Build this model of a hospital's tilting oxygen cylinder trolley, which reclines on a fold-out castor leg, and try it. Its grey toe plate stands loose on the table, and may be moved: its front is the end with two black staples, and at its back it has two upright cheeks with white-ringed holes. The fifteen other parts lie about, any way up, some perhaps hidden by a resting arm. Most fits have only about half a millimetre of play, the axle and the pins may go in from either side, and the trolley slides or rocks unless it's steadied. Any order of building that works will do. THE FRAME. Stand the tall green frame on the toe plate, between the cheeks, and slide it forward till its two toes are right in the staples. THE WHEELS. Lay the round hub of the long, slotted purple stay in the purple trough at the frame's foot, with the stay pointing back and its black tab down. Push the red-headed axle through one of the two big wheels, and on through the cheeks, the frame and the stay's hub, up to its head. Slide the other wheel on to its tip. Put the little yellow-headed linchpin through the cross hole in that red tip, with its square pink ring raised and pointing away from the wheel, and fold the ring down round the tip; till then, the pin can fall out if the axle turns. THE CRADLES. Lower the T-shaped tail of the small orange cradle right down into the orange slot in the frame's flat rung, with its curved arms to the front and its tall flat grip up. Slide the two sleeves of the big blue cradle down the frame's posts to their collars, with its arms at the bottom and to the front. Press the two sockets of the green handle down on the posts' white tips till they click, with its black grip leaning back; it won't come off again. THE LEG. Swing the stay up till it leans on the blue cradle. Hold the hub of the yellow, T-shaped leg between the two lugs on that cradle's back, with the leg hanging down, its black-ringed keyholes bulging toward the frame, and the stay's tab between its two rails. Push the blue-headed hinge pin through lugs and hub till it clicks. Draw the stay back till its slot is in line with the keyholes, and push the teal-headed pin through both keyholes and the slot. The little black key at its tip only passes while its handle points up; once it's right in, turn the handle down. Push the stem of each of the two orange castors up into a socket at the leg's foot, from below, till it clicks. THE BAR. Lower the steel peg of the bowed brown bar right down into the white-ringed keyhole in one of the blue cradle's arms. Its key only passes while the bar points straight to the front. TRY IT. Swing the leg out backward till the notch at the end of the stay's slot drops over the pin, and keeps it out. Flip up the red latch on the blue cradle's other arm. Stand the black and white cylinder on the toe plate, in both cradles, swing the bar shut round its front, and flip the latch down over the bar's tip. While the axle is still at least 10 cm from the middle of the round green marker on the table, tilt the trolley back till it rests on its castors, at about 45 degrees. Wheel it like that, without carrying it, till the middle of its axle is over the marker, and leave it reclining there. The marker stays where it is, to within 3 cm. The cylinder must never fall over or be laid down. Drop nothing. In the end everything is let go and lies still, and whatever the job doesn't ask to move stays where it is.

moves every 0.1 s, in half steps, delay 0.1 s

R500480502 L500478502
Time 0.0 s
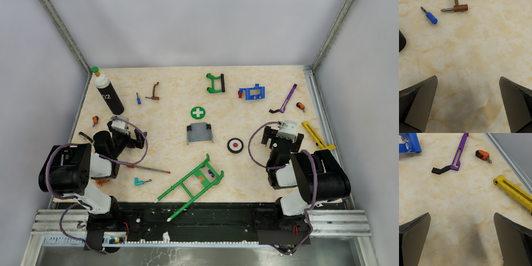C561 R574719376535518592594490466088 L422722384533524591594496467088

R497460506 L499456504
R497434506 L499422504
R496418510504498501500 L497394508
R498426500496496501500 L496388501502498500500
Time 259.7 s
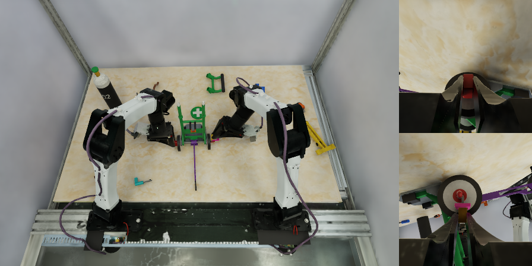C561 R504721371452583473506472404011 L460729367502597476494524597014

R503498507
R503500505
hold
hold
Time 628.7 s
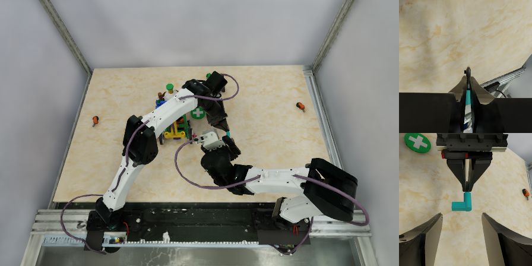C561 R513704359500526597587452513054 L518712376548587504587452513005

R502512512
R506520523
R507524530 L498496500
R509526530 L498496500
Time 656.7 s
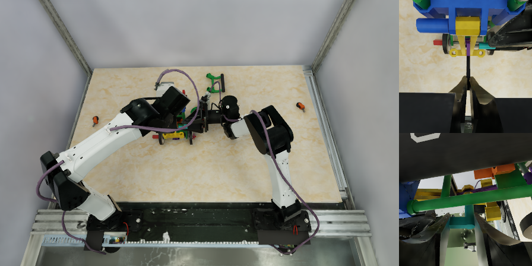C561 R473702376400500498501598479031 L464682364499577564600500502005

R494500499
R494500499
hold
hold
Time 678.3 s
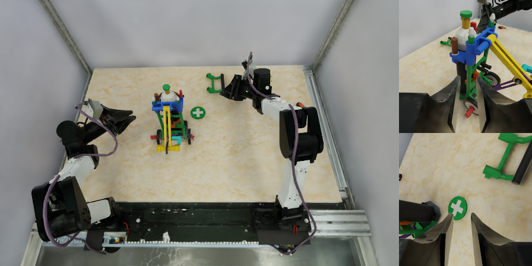C561 R516707423434537565571559538024 L434675371582489556556499417023

R548554577467536492500 L493492493505498495500
R545554572467534492500 L490492500505496497500
R540556565469532493500 L489496502
R532556554471528493500 L489502504
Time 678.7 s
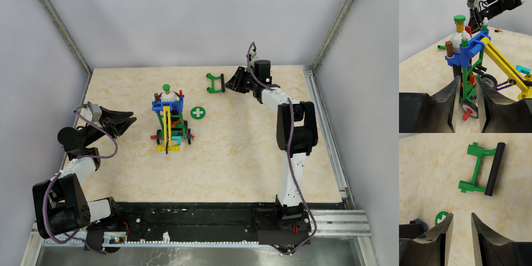C561 R522710434445545570577559522024 L434673370583486554555502417023

R525554545474524496500 L489506504498494498500
R520550538478522496500 L489506506496494497500
R514544525482518497500 L493504505
R509540522484514497500 L495500505
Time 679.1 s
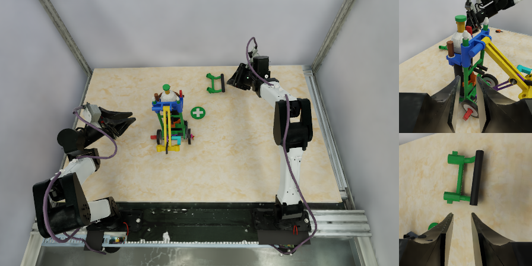C561 R524714440452551571580559512024 L433674370582486555556501417023

R505536519488512500500 L497500504
R500534522490510500500 L497500504
R499536520490510500500 L497500504
R498534522490510500500 L497502504
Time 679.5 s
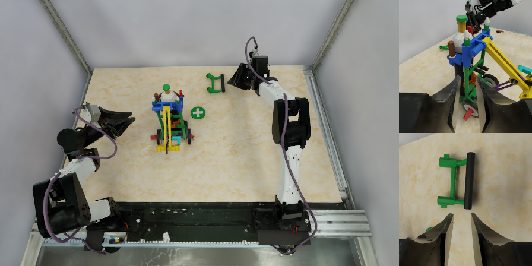C561 R525717442455554571581558507024 L433674370582486556557501418023

R498532522490510500500
R499530518490508500500
R498526512492506501500
R497524508492506501500
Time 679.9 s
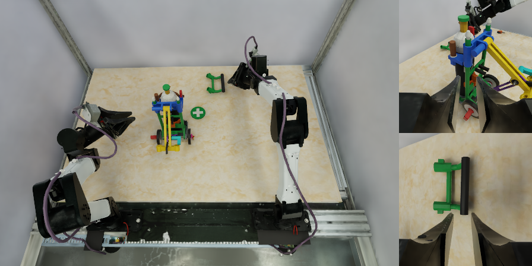C561 R526719444457555571581558504024 L433674370581486557557500418023

R497522506492506501500
R497522506494504501500
R495520505494504501500
R495520503494504501500
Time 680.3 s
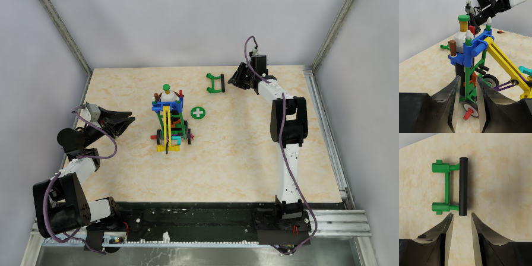C561 R526719445458556571582558503024 L433674370581486557557500418023

R496514501
R494504499
R494496501
R494494501
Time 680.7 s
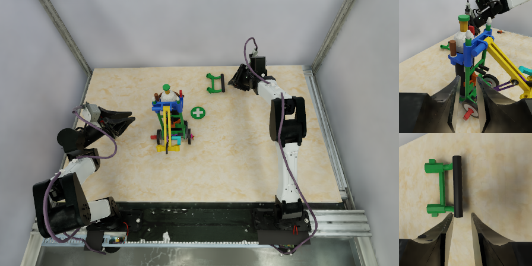C561 R526722445459558570581558499024 L433674370581486557557500418023

R494494501
R496498499
hold
hold
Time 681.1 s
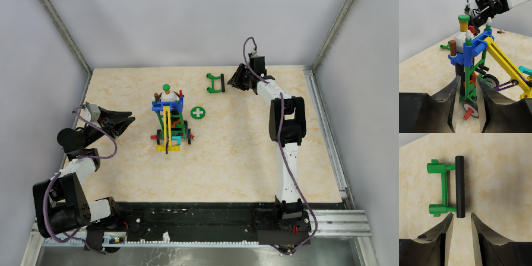C561 R525722445459558570581558500024 L433674370581486557557500418023

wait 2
R488512508
R475526514500498498500
R477526514
R473532516
R476532512
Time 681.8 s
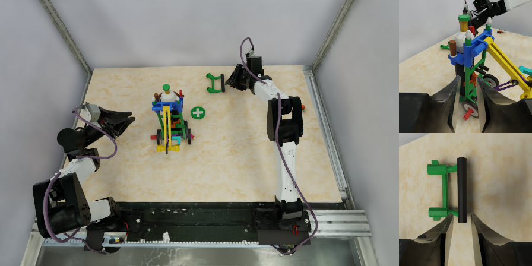C561 R522724446458558570582558501024 L433674370581486557557500418023

R481524519502500498500
R483520517
R485518516
R487514514
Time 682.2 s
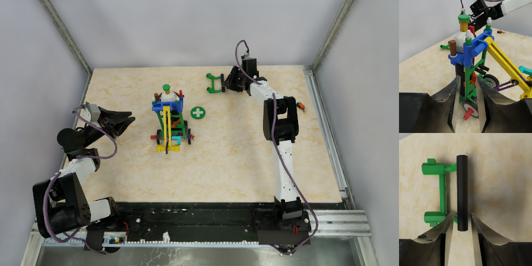C561 R519729448458559569582557501024 L433674370581486557557500418023

R491510515
R491510515
R491512515
R489512514
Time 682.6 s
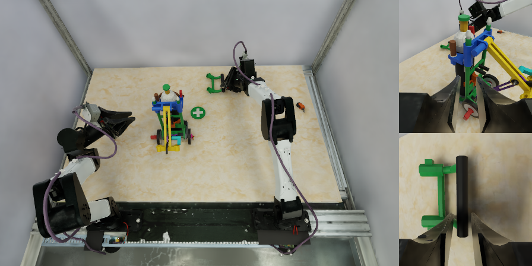C561 R518731449458559569582557501024 L433674370581486557557499418023

R492508513
R494504511
R497500508
R499500508
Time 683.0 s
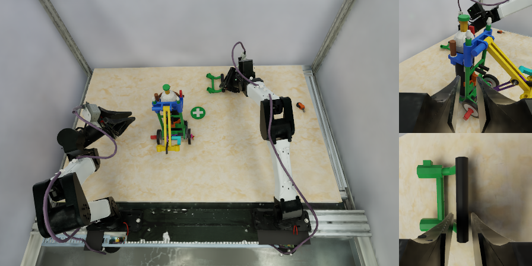C561 R517732450458559569582557501024 L433674370581486557557499418023

R499500508
R499500508
R499500506
R499500504
hold
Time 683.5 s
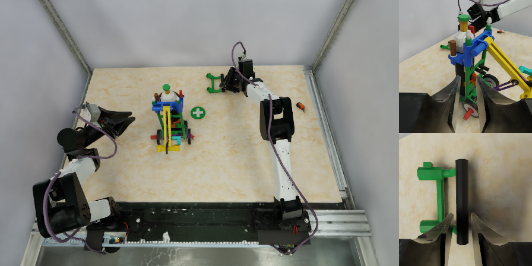C561 R517732450459559570582557501023 L433674370581486557557499418023

hold
hold
hold
R498504498498500500483
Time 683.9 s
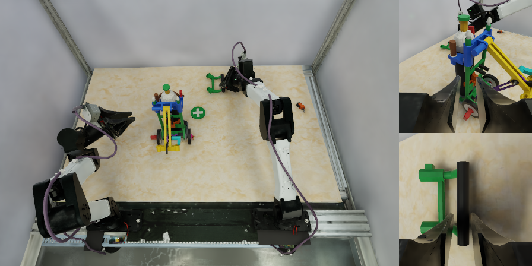C561 R516732451459558570582557501023 L433674370581486557557499418023

R500504498498500500483
R500490498498500500489
R500476498498500500491
R500464498498500500491
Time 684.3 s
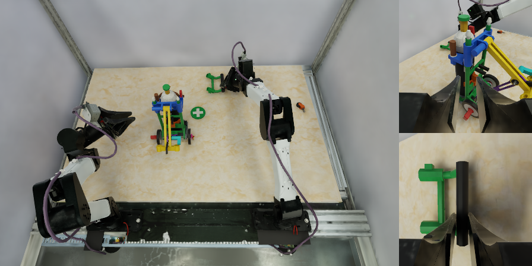C561 R516732451459558570582557501016 L433674370581486557557499418023

R500452498498500500491
R500440498
R498432498
R499438496
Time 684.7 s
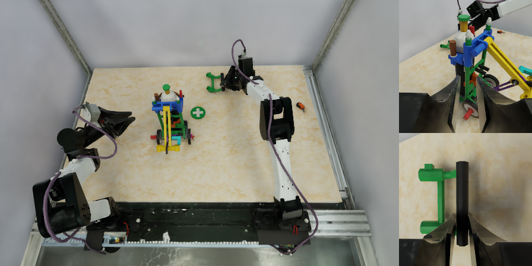C561 R517730451459560569582557500016 L433674370581486557557500418023

R498444498
R500450498
R500448500506498501490
R502446502508500501490
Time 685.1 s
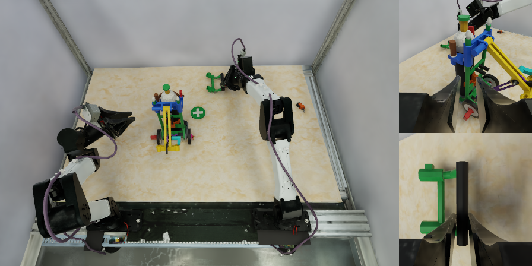C561 R516730450459561568583556499016 L433674370581486557557500418023

R500444502508500503490
R499446504508500503490
R502448502508500501490
R499454504508498501490
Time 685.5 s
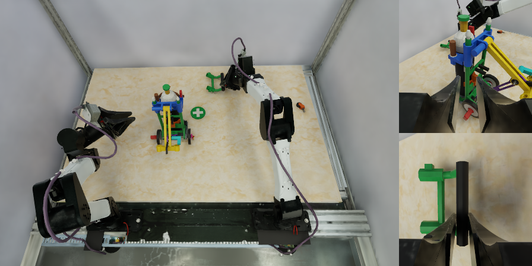C561 R516728450459561568583556499016 L433674370581486557557500418023

R499468504506498501490
R500490502
R500510498
R501518496
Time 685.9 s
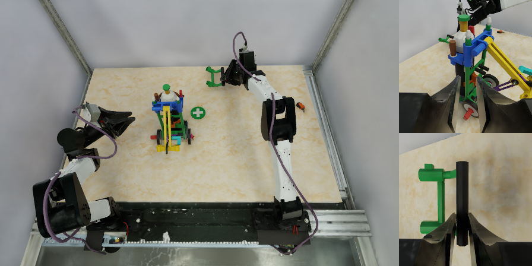C561 R516721451459558571582557501016 L433674370581486557557500418023

R501518496
R501516496
R501516496
R500516498
R500516498
R500516498
R502514498
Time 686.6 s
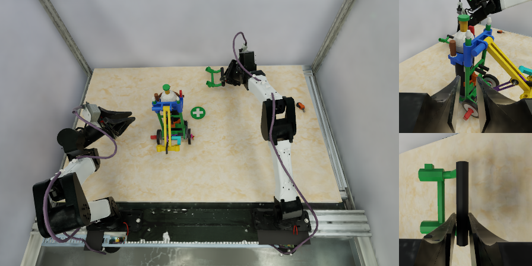C561 R516721451458558570582557502016 L433674370581486557557500418023

R502514498
R492490497503496494490
R481464493510492491490
R470436487515486484490
R456406483522482479490
R445364477531478475490
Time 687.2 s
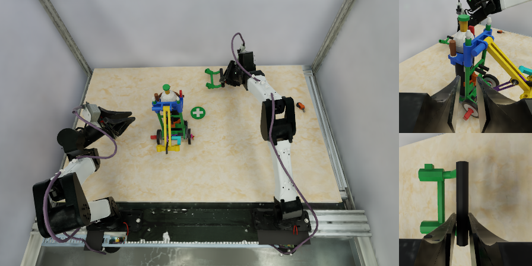C561 R515722449458559568584554506016 L433674370581486557557500418023

R458362487532484481490
R461334489538482480490
R463326490540482476490
R463328482541480470490
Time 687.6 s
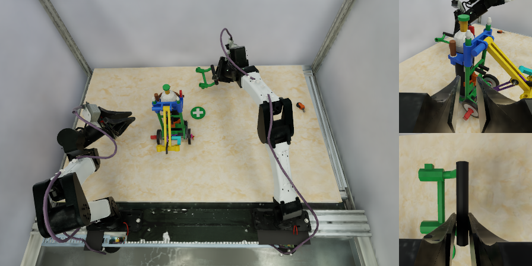C561 R506709446454557569587544522016 L433674370581486557557500418023

R455334468542476466490
R450342457542476465490
R456356450544478465490
R464370449546480465490
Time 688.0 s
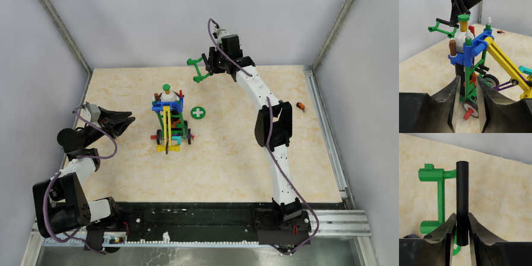C561 R496689441451550571587524543016 L433674370581486557557500418023

R472382447546482465490
R476396447549484464490
R476404449550486466490
R473408453552486466490
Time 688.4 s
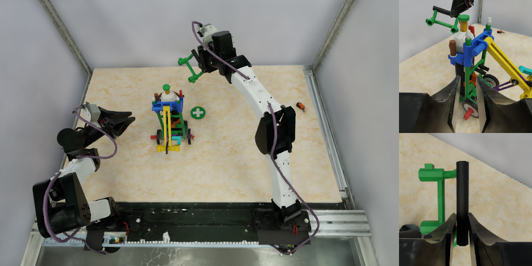C561 R490677431449546573583501556016 L433674370581486557557500418023

R471402455554486468490
R471396457556486471490
R473392455556486471490
R475392453558486471490
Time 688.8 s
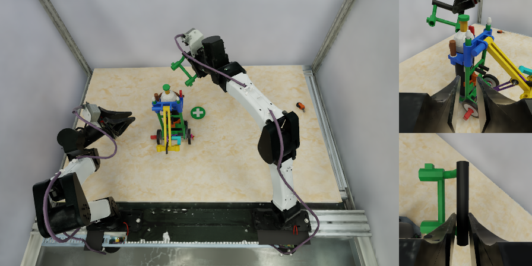C561 R484671424447541575574480564016 L433674370581486557557500418023

R475392453558486471490
R476396451555486473490
R474396451555488473490
R474398451553488472490
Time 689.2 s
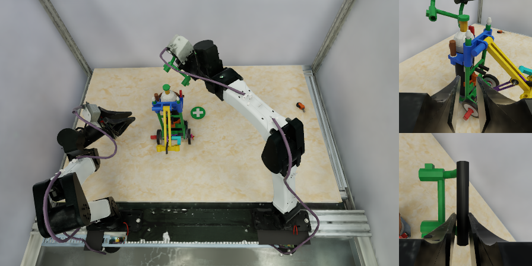C561 R478661415443533576561455565016 L433674370581486557557500418023

R476400449553488472490
R476402449553488472490
R480406448553488472490
R481406446553488472490
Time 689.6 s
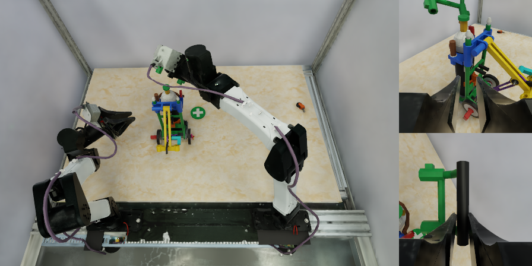C561 R471652407439526575545434560016 L433674370581486557557500418023

R481410444553488474490
R481412442553488474490
R484428439553490476490
R488440437555490477490
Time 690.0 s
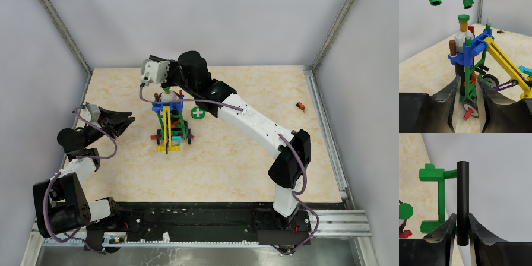C561 R465643397433520572524415546016 L433674370581486557557500418023

R495462432555492477490
R497474431556494479490
R503484434555496485490
R506484440552500490490
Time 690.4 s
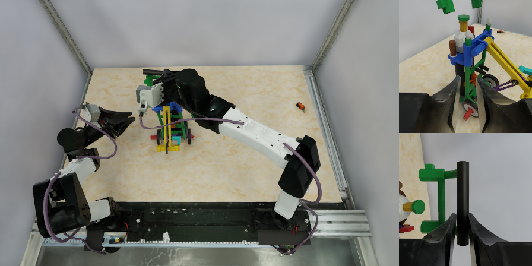C561 R462646387429517569507405531016 L433674370581486557557500418023

R510478453547502498490
R513472468540504503490
R516466476533506508490
R517470481527506509490
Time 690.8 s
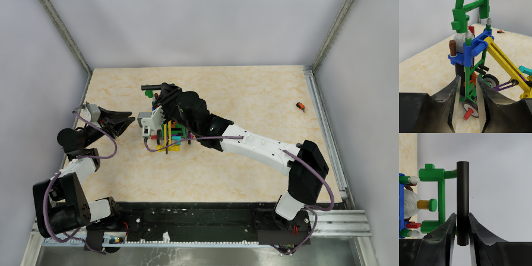C561 R461651379427512568497401514016 L433674370581486557557500418023

R515474482521506510490
R514476486517506509490
R514480486513506508490
R514484486511506508490
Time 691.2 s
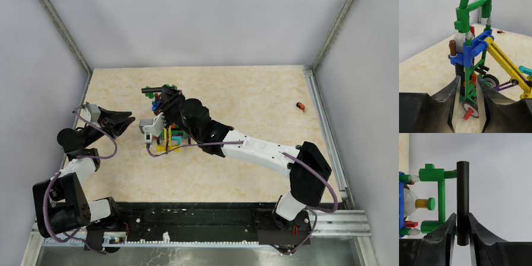C561 R461651377427507568497400506016 L433674370581486557557500418023

R514490486511504508490
R513492486509504506490
R512492490507504505490
R509490493505506505490
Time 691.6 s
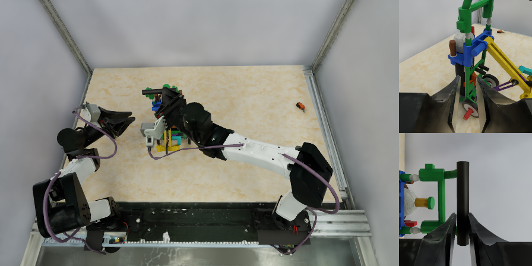C561 R462651376427504568497400502016 L433674370581486557557500418023

R511490494503506507490
R511490496501506506490
R511490496501506506490
R511490496501506506490
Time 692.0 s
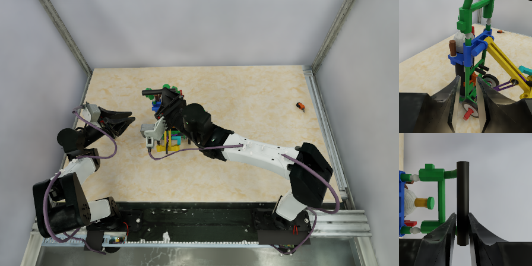C561 R462652375427503568496400501016 L433674370581486557557500418023

R511490496501504506490
R509488497501504506490
R506486499501502506490
R504486501501502506490
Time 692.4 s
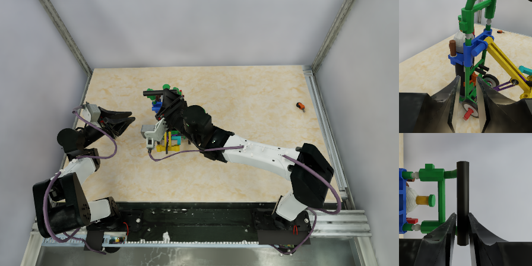C561 R463652375428503569497400501016 L433674370581486557557500418023

R500492500
hold
hold
hold
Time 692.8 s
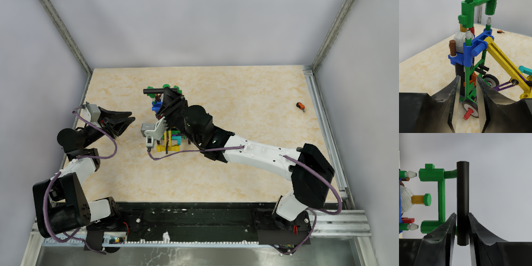C561 R463650375429501570499400500016 L433674370581486557557500418023

hold
R498504500
R498506498500498500490
R498510498
R498512498
R498516498
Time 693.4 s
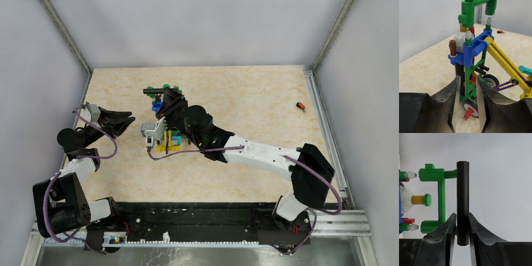C561 R463650375429500570500400500016 L433674370581486557557500418023

R498516498
R498516498
R498518498
R498518500
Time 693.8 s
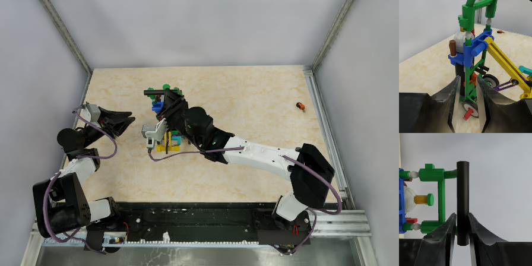C561 R464652375429500570500400500016 L433674370581486557557500418023

R498518500
R496518499
R496520499
R496518501
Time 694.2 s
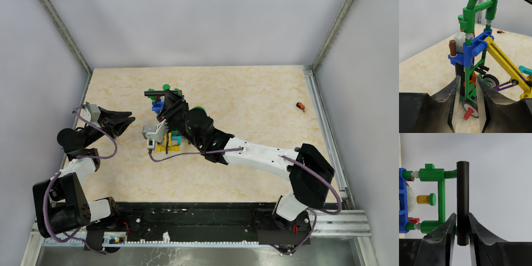C561 R464653374429499570501400500016 L433674370581486557557500418023

R496516501
R496514501
R496516501
R496516501
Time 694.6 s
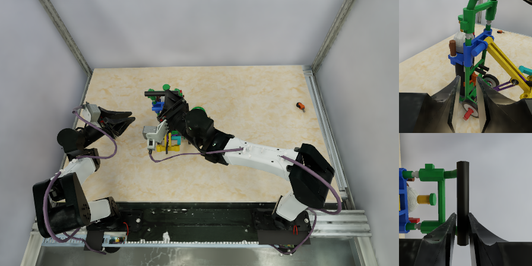C561 R464653374429499570501400500016 L433674370581486557557500418023

R496516501
R496514501
R496510501
R496510501
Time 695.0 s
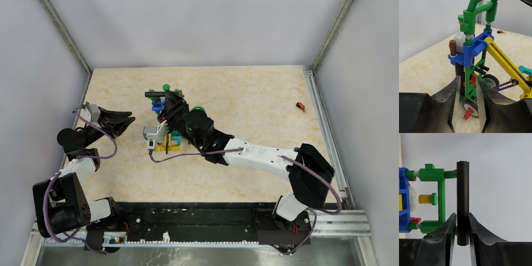C561 R464654374429499570501400500016 L433674370581486557557500418023

R496510501
R496508501
R496508501
R498506502
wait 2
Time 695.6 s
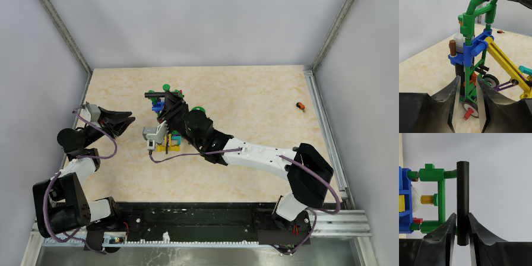C561 R464654374428500570500400500016 L433674370581486557557500418023

hold
R500504500
R500508500
R500512500
R500512500
R500512500
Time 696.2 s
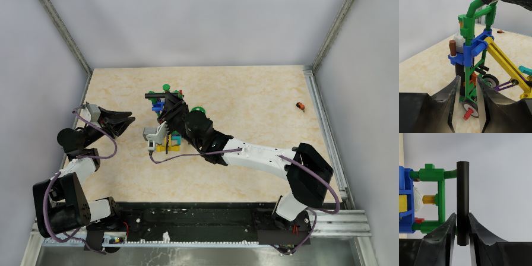C561 R464656374428500570500400500016 L433674370581486557557500418023

R500512500
R500514500
R500516502498500498490
R500520502
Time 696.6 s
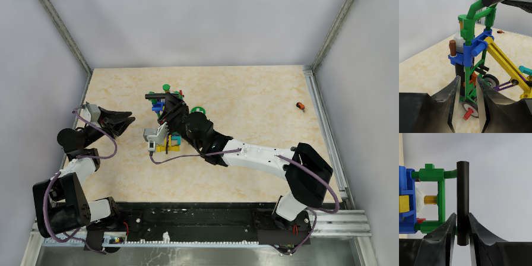C561 R464656374428499570501400500016 L433674370581486557557500418023

R498522502497500493490
R498526502497500493490
R498528502495500493490
R498532502495498491490
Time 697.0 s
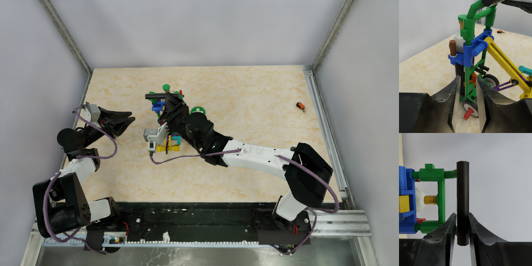C561 R464656374428499570501400499016 L433674370581486557557500418023

R498536502495498491490
R498538502493500491490
R498540502494498489490
R497540504494498489490
